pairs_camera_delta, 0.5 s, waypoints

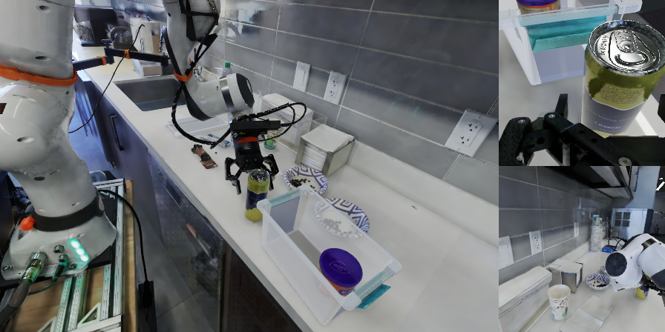R 18 72 664, 18 92 -34, -95 9 -29, 88. Camera 514, 9 -82 -56

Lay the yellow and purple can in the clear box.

position x=+1 y=+17 z=-1 rotation rx=+1.8 ry=-0.7 rz=-0.6 grip=-44
